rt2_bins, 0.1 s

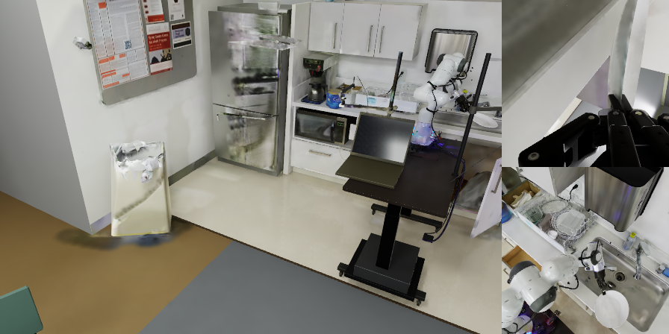R 501 -289 130, -46 -67 -58, -24 -54 81, 4. Camera -3036 -241 1180, 76 45 -46, 51 -86 0

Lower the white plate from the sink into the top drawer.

0 125 130 129 128 128 122 255
